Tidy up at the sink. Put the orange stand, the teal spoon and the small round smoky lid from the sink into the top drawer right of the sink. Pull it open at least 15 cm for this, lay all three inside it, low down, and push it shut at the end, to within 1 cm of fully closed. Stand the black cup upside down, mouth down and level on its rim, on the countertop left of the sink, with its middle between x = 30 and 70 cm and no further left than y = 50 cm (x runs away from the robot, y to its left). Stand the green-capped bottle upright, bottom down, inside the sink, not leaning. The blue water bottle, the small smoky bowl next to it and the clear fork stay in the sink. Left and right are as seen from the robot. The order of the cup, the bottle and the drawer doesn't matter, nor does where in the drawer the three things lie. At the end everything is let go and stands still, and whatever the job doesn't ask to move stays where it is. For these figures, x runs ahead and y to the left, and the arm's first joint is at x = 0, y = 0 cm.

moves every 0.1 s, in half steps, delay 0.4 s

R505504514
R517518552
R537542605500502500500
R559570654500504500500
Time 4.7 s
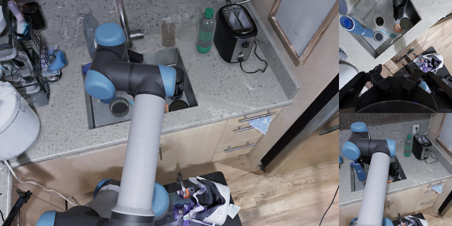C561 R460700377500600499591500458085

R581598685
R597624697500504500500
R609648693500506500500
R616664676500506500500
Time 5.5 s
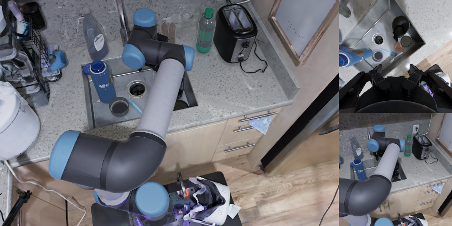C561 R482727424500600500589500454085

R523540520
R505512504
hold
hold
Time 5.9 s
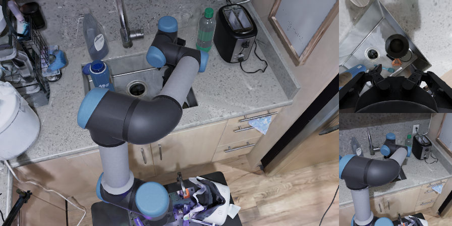C561 R499753445500600500588500452085

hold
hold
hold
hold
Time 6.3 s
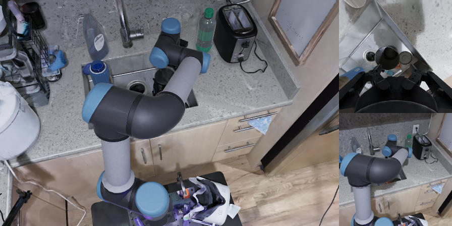C561 R501756447500600500588500452085

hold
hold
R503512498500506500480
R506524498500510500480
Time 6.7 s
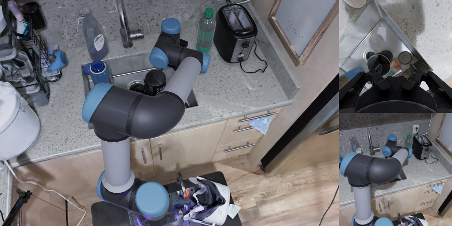C561 R501756447500600500588500452085

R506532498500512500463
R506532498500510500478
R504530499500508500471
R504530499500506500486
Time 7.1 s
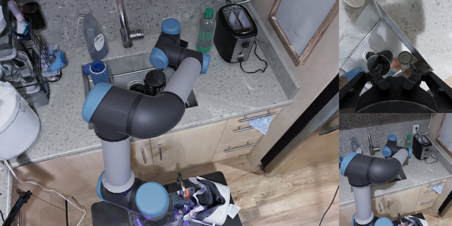C561 R501756446500600500588500452085

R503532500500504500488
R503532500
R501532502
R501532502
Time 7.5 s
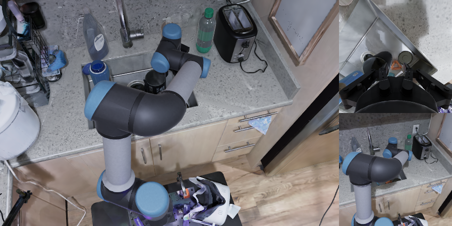C561 R502763446500600499584500446042

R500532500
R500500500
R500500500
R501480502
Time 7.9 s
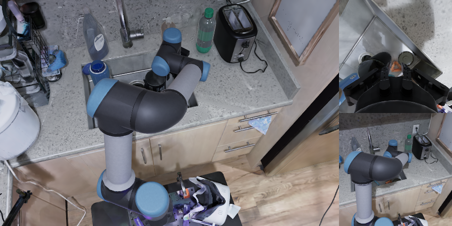C561 R503767446500600500583500445036

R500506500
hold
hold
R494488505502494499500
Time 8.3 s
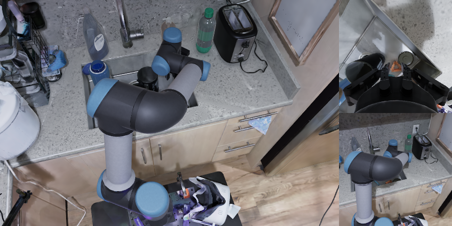C561 R503768446500600499583500445036

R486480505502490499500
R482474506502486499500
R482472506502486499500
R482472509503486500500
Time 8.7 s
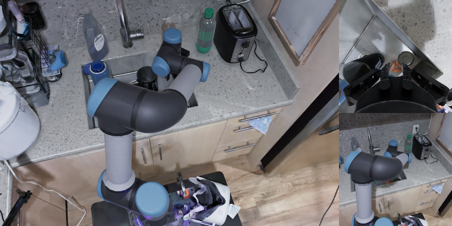C561 R503769446500600499583500445036

R479472509503486500500
R476476508500486500500
R473478511500484500500
R471484512502484499500
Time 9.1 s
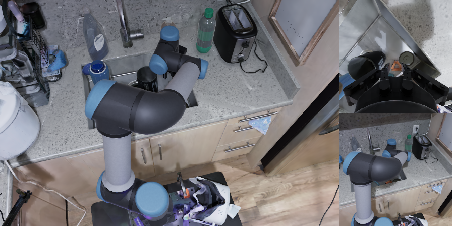C561 R500766447500600499587500451036

R473488511503486500500
R480492507502492499500
R483492508500492500500
R482492506500490500500
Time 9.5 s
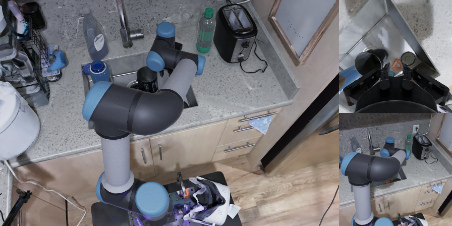C561 R496762448500600500592500460036

R480492507500490500500
R482494506502492499500
R483494508502492499500
R483494508502492499500
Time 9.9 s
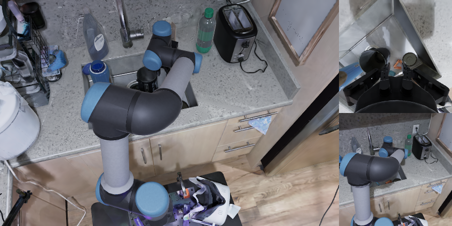C561 R492761449500600500594500466036

R485494507500494500500
R486494505500494500500
R488496504500494500500
R488496504501494502500
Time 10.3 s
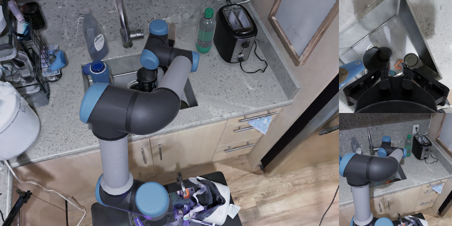C561 R489760450500600500596500471036

R489496506
R491496504500496500500
R491496504
R492496503502496499500
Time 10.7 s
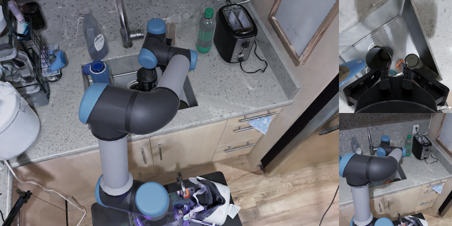C561 R487760451500600500597500474036

R494496505
R494496505502496499500
R492496503
R492496503500496500500
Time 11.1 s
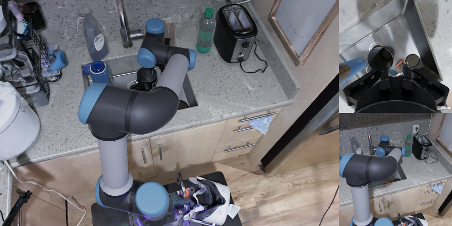C561 R485760451500600500597500476036

R492496503
R492496503
R492498503500496500500
R492498503
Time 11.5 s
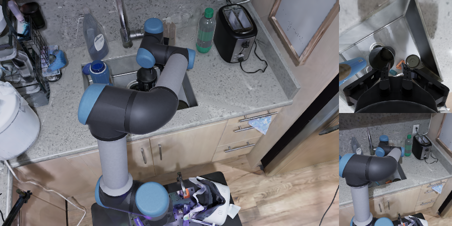C561 R484760451500600500598500478036

R492496503
R492496503500498500500
R495496504
R497498502
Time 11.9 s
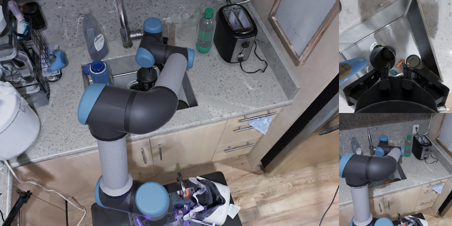C561 R484759452500600500598500480036

R497498502
hold
hold
hold
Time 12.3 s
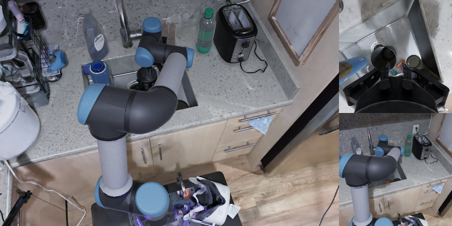C561 R483759452500600500598500481036

hold
R504510505500506500500
R507520510500512500500
R508528511500514500500
R506530508502512499500
R504532505503506500500
R504534502
R503534500
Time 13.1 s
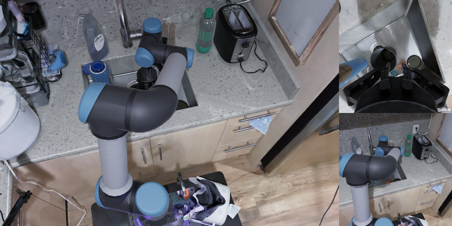C561 R483761453500600500597500477036

R502534499
R502534499
R502532499
R502522499
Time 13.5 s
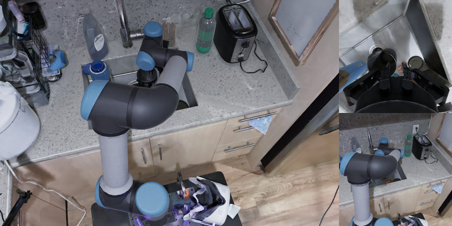C561 R483767454500600501596500473036

R502518499
R502516499
R500514497497502500483
R500506497497502500483
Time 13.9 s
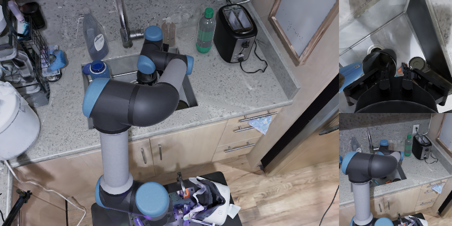C561 R483772454500600501596500473036

R502500499500500500465
R502500499500500500479
R502500499500500500481
R502498499500500500494
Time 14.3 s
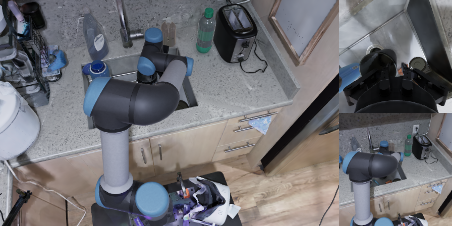C561 R483774454500600501596500473028

R500498500502500499494
R500498500500500500494
R500486500
R500476500
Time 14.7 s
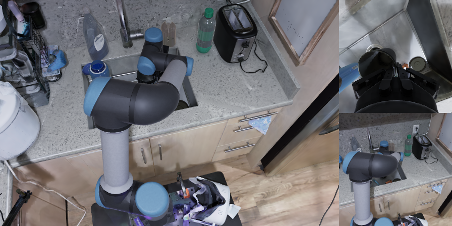C561 R483774454500600500596500473006

R501468502
R501466502
R501464502
R501464502
